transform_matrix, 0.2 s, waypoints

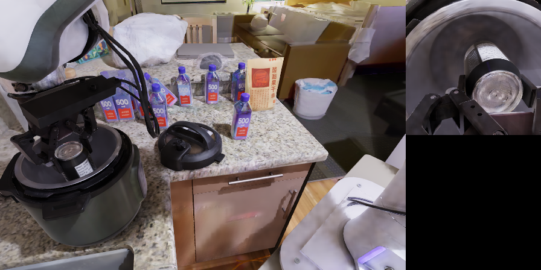R 497 445 198, -3 1 -100, -34 94 2, 65. Camera 68 444 522, 61 -50 -62, -63 -78 0
matrix: -0.941 -0.337 -0.028 0.497 -0.338 0.941 0.012 0.445 0.022 0.021 -1.000 0.198; gripper: 0.065

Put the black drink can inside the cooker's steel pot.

matrix: -0.950 -0.313 -0.005 0.510 -0.313 0.950 -0.002 0.443 0.006 0.000 -1.000 0.191; gripper: 0.025
